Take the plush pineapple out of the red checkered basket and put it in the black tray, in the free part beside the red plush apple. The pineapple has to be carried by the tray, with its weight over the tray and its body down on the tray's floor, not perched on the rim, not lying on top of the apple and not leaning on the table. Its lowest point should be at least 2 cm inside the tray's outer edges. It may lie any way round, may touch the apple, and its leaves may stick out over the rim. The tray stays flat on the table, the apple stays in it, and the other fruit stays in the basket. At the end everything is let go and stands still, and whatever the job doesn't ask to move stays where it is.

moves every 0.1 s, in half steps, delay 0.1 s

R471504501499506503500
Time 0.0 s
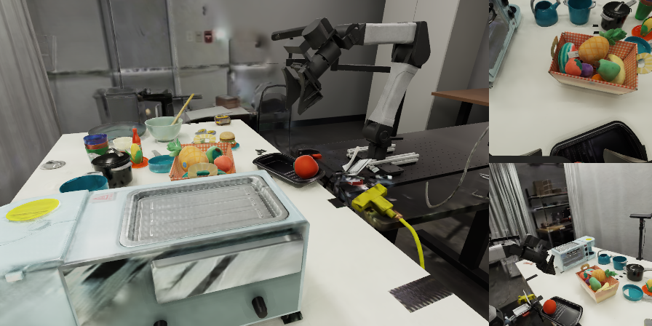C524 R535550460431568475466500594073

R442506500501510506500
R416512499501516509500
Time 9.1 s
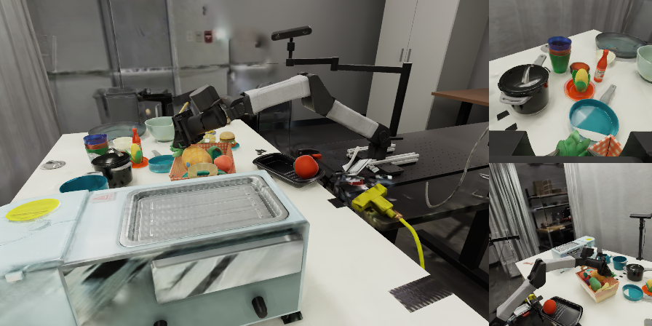C524 R444581470416537540541494591030

R535354519497500514490
R541368526496502512490
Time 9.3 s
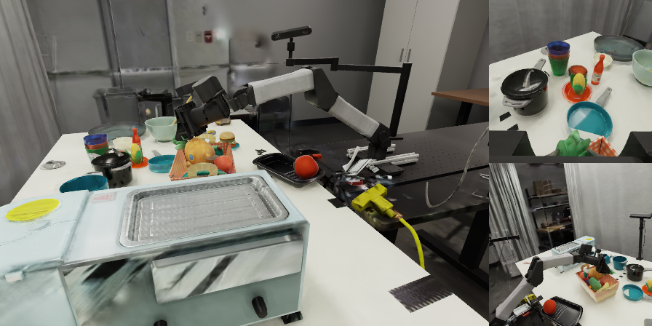C524 R447572470416537540540495591030

R553396534497502507490
R572424543
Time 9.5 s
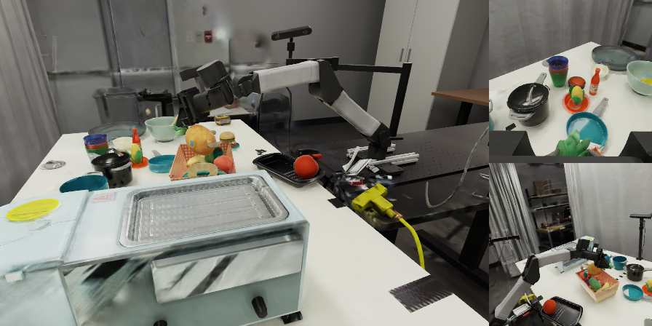C524 R449564471415534539541497591030

R581426550497500502490
R584422550495500508490
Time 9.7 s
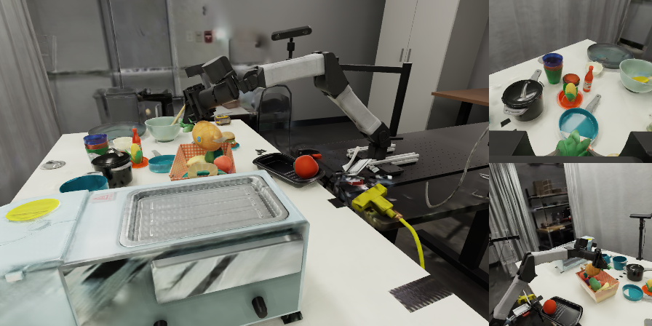C524 R455563474417538540541494591030

R577412547493500516490
R575414544491500520490
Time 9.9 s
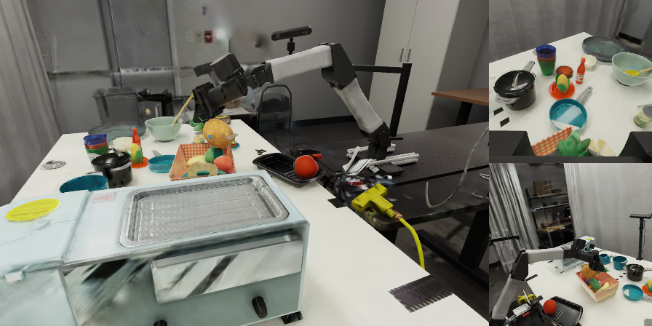C524 R462562478418541540541493591030

R574420542492500521490
R576434541491500520490
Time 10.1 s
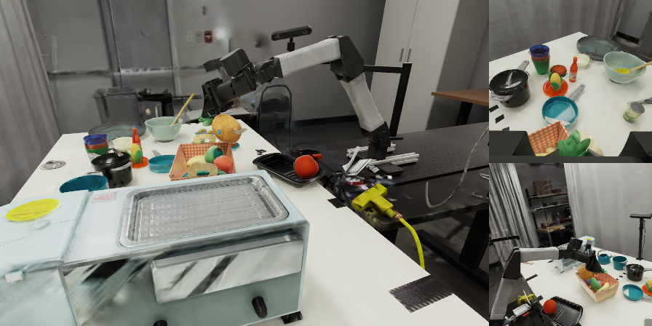C524 R468560482418541540542493591030

R576446541491500520490
R575456539491500520490
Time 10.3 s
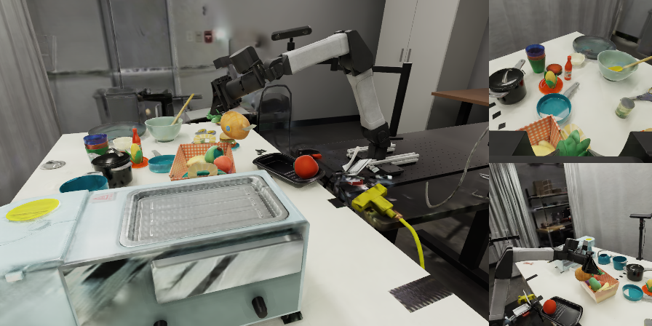C524 R475559486418541540542495591030

R575462539491498520490
R572468539491498520490
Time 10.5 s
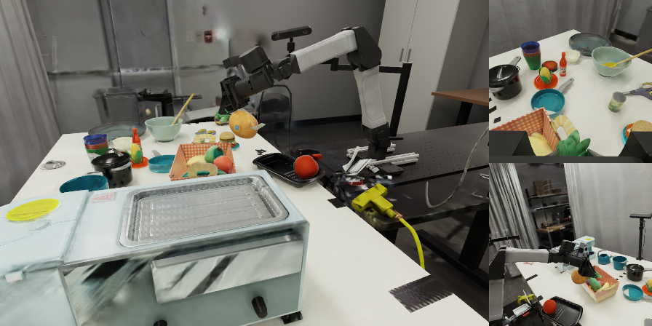C524 R481559489418542540542495591030

R571472537491498520490
R568480536492500519490
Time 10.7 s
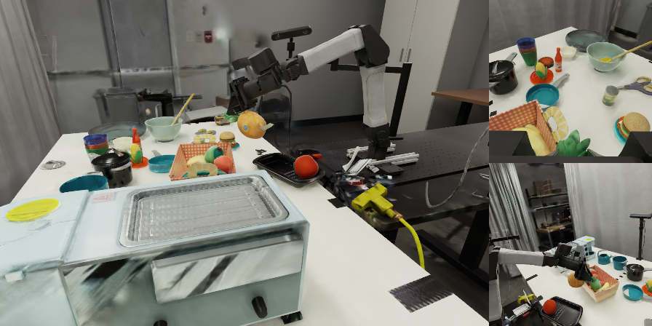C524 R488561492418542539542497591030

R566488533492498519490
R562498530492498519490
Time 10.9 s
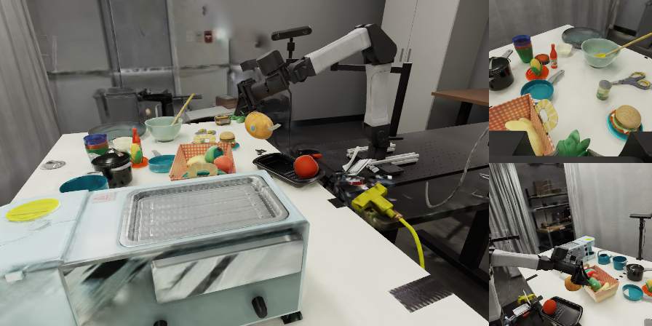C524 R494563495418543539542498591030

R558506531494498517490
R549516527494498517490
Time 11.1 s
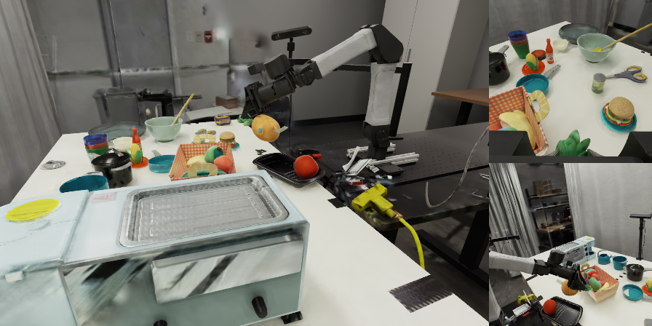C524 R499566498419544539543499590029

R541522522495498519490
R530532515495498519490
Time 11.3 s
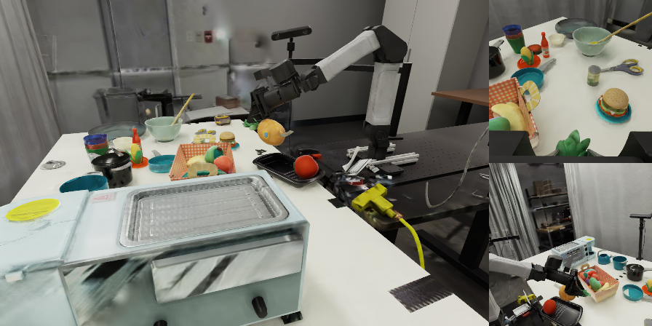C524 R504571501419544538543501590029

R521536511498498520490
R510534508499498522490
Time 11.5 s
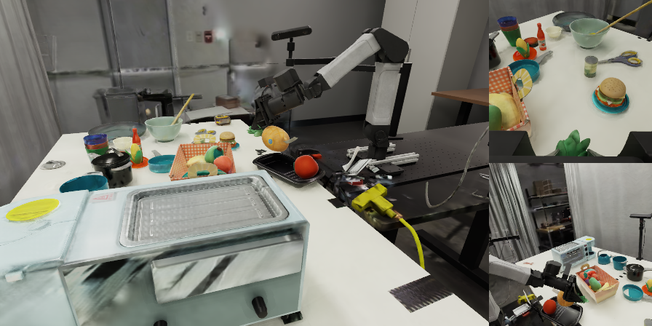C524 R508578502419545538543501590029

R499530505499498522490
R494524506500498519490
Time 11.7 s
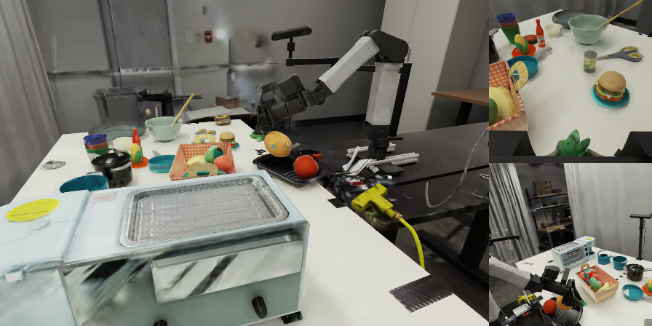C524 R509582502418544537543503590029

R493524504499498514490
R495518503501500513490
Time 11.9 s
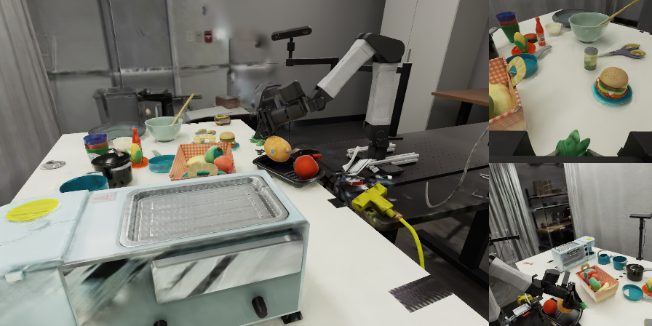C524 R509586502418543537542504590029

R495516503501500513490
R500516504502500511490
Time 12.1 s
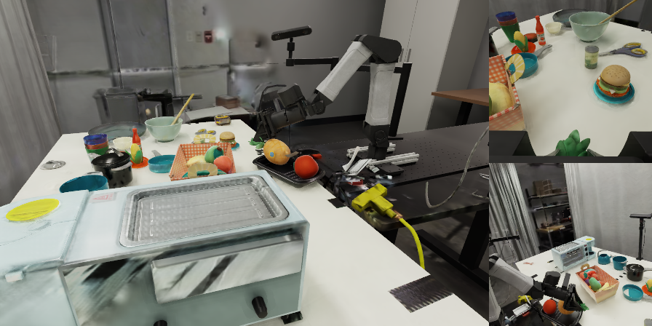C524 R509588502417542537542504591029

R502510503501500509490
R502506503501500509490
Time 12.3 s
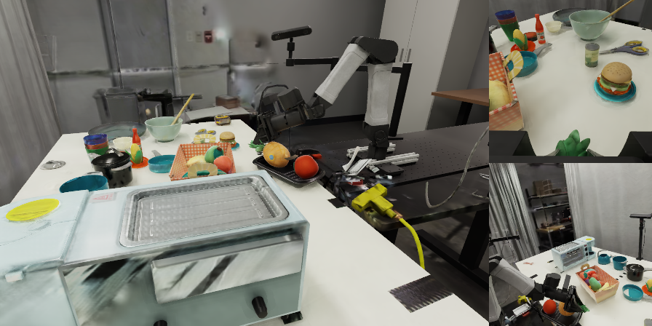C524 R509591502417541537542505591029

R502504503501500509490
R505510504501500509490
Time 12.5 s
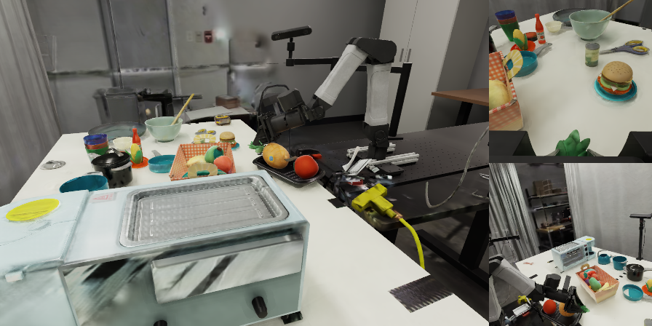C524 R508591502416541537542505591029

R505514504501500506490
R505512504
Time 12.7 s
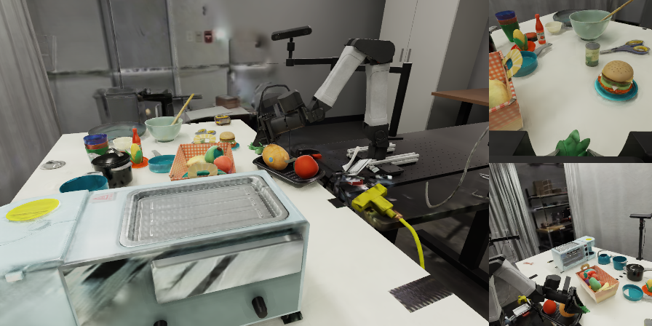C524 R508593502416540537542505591029

R505504504501500506490
R505496504501500506490
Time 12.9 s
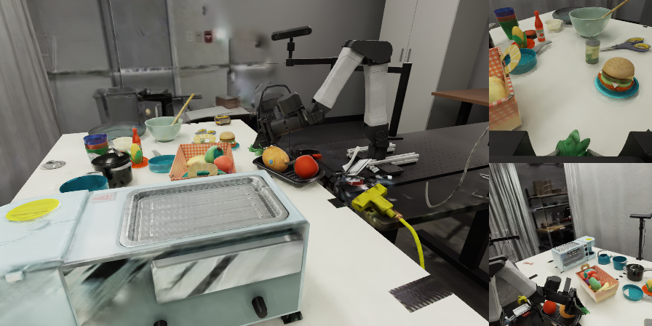C524 R508594502416540537542505591029

R507494503501500506490
R507496503
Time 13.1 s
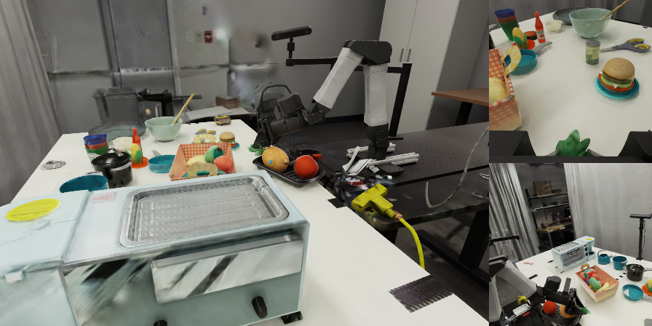C524 R508594502416540537542505591029

R507496503
R508498505
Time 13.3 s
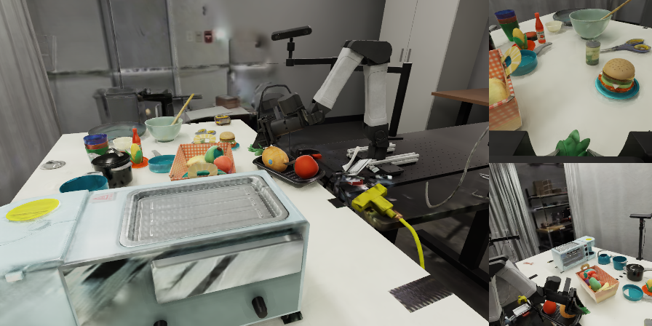C524 R508594502416539537542506591029

R507498503
R505498504
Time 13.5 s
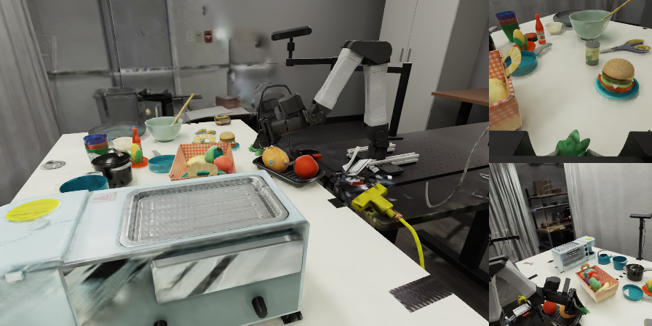C524 R508594502415538537542506590029

R504498502
R504498502
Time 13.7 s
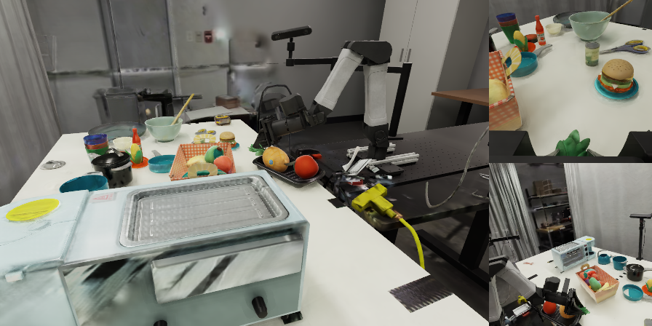C524 R508594503415538537542507590029

hold
hold
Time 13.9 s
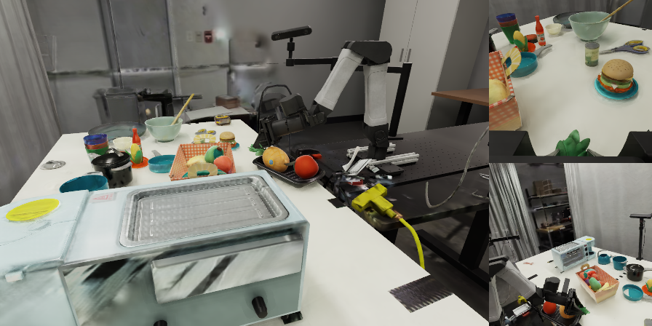C524 R509594503415538537542506590029

hold
R501498502500500500540
R500498500500500500540
R502498499500500500540
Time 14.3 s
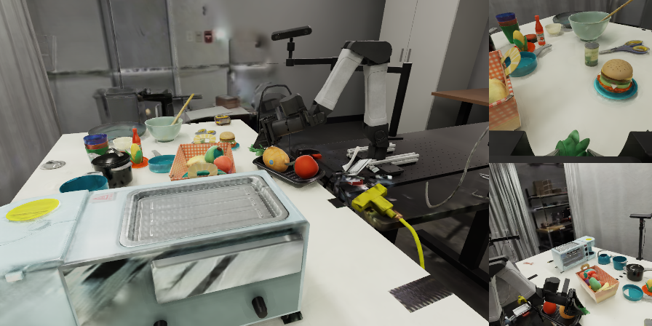C524 R509594503415538537542506590041

R499496498500500500522
R499496498
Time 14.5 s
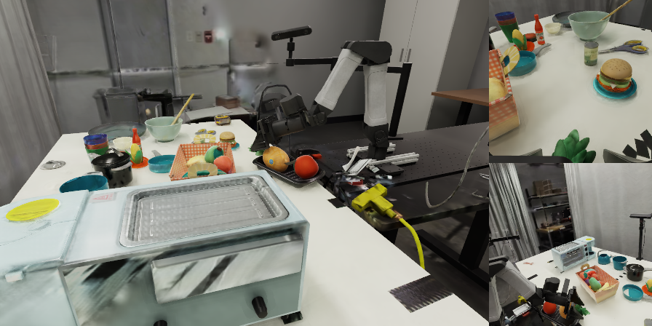C524 R509594503415538537542505591073

R499496498
R499496498
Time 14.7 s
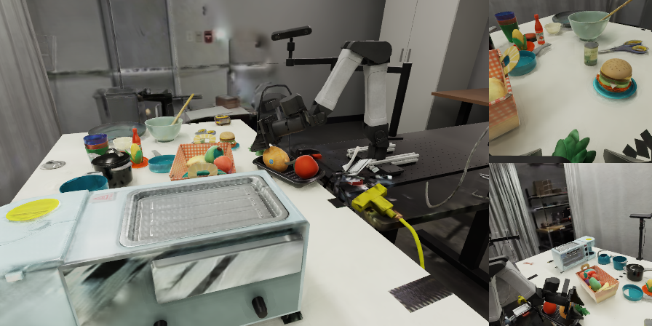C524 R509594503415538537542505591073

R499496498
R501468497
R502440496
R505418492
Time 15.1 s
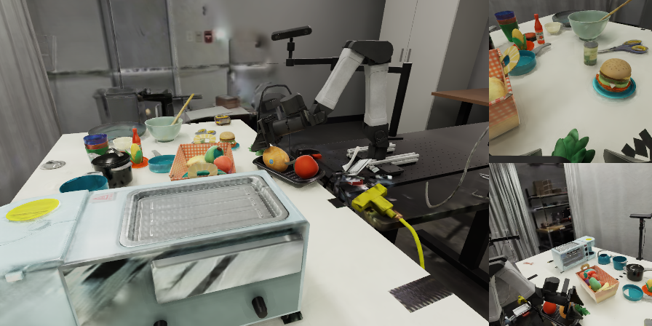C524 R510593503416539537542505591073

R506408490
R514414485
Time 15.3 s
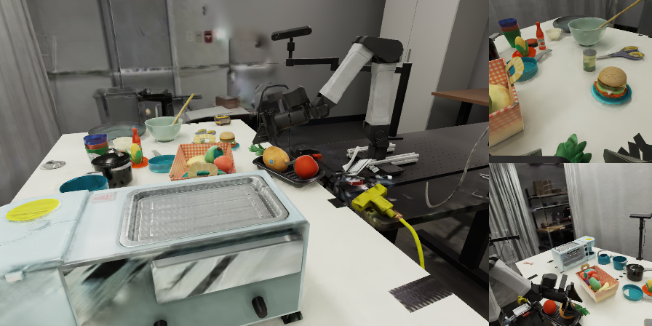C524 R511585503415537537542506591073

R525426483
R520460483499500494500
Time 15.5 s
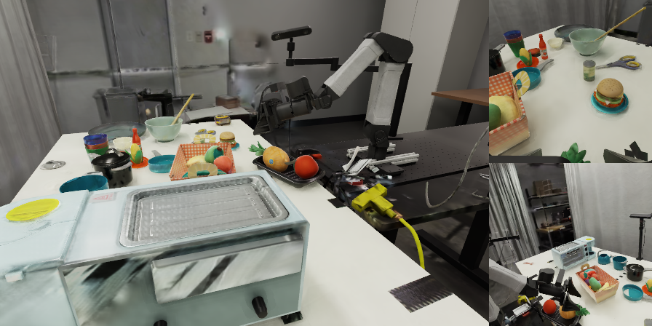C524 R512577503414535537542507591073

R510486489498502492500
R502506496499504491500
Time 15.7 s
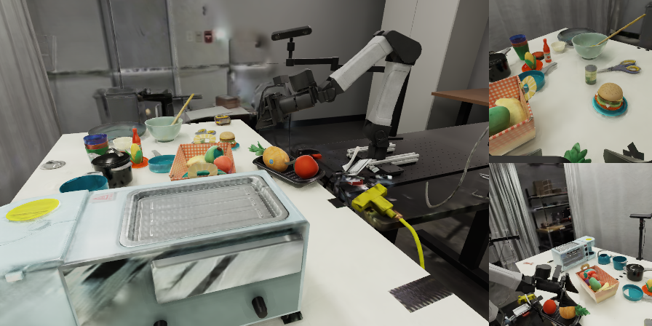C524 R513573501413535536540507591073

R499506498499504494500
R493496497
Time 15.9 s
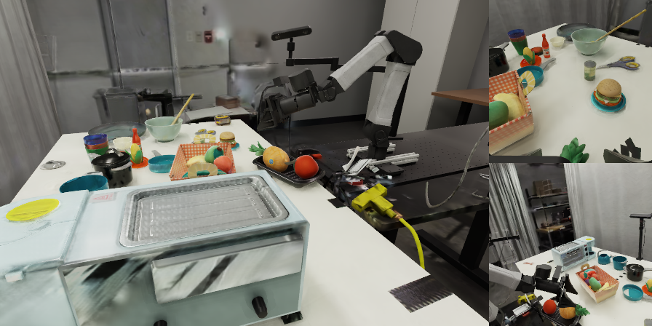C524 R515575501415538536541505591073

R489492497
R489492497
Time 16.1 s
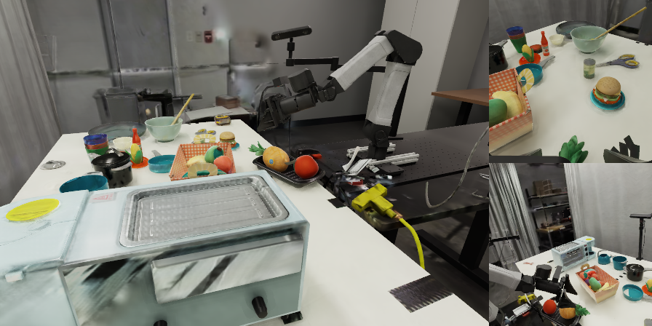C524 R515575501415539536541505591073

R492496498
R496504500
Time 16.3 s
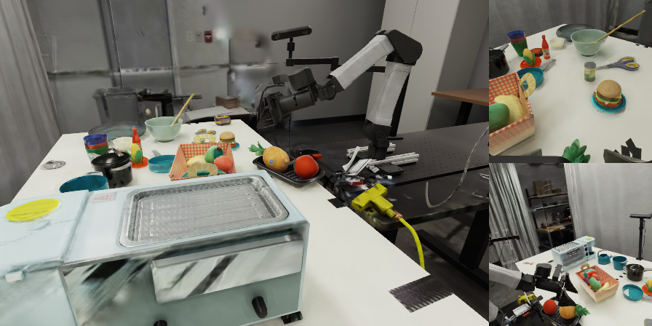C524 R514573501415537536541506591073

R498510501
R500510500
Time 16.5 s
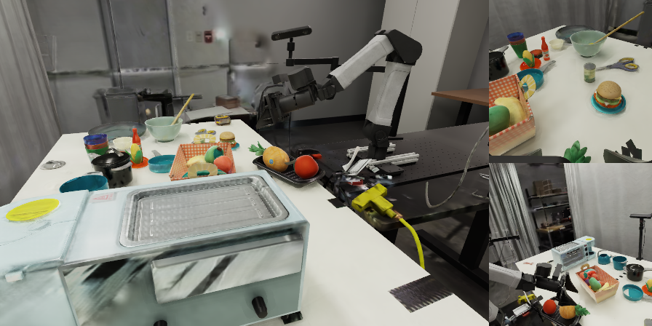C524 R513573501415537537542506591073

R500506500
hold
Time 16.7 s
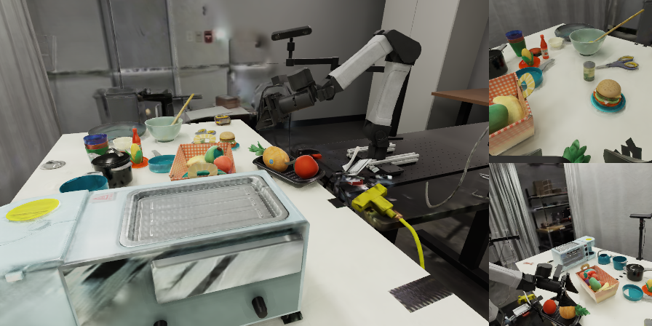C524 R513574501415538537542506590073

hold
hold
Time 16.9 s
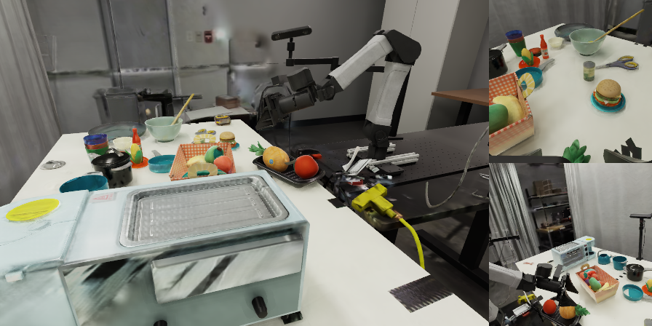C524 R513574501415538537542506590073

hold
hold
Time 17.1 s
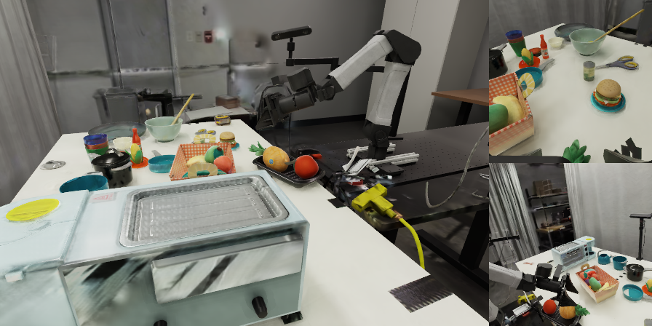C524 R513574501415538537542506590073

hold
hold
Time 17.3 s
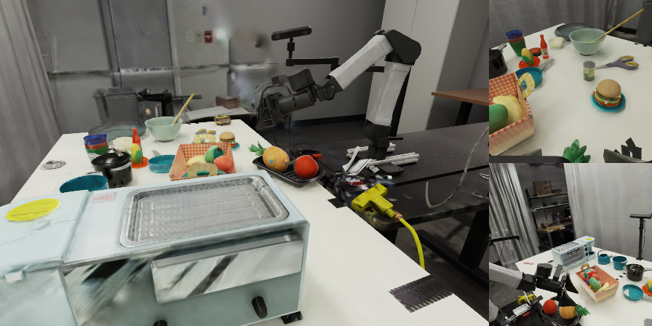C524 R513574501415538537542506590073

hold
hold
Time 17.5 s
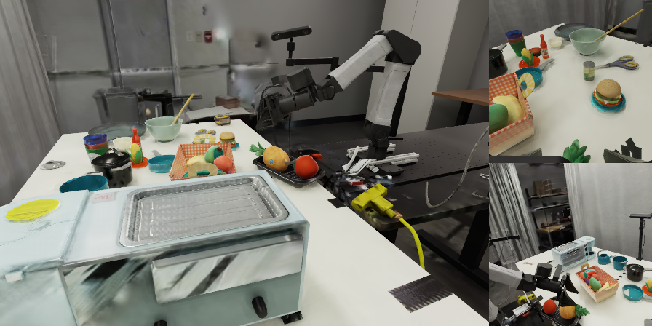C524 R513574501415538537542506590073

hold
hold
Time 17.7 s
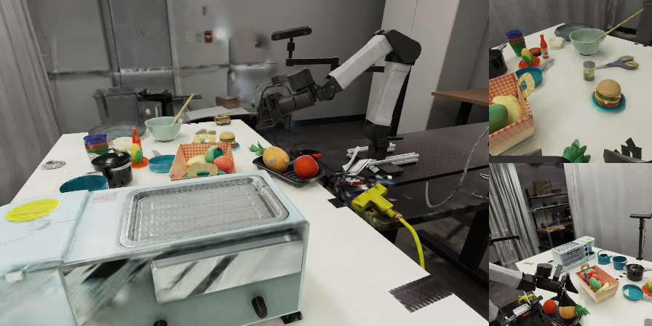C524 R513574501415538537542506590073

hold
hold
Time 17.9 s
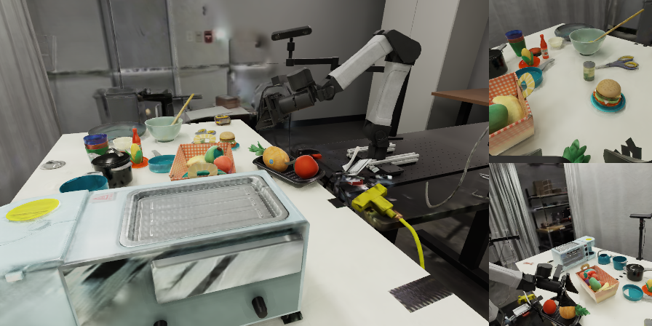C524 R513574501415538537542506590073

done
